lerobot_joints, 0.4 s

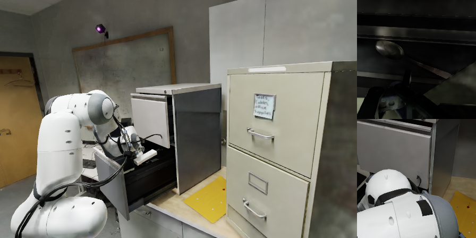R joints 29 16 -5 -124 -20 135 -38, 520 176 148, 5 -26 -96, -97 23 -11, 83. Camera -184 -539 760, 81 53 -24, 54 -84 -5
{"j1.pos": 28.9, "j2.pos": 16.5, "j3.pos": -5.2, "j4.pos": -123.7, "j5.pos": -19.8, "j6.pos": 135.0, "j7.pos": -37.6, "grip.pos": 100}

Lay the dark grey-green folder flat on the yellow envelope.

{"j1.pos": 29.5, "j2.pos": 16.1, "j3.pos": -5.9, "j4.pos": -123.7, "j5.pos": -21.5, "j6.pos": 136.0, "j7.pos": -36.7, "grip.pos": 100}
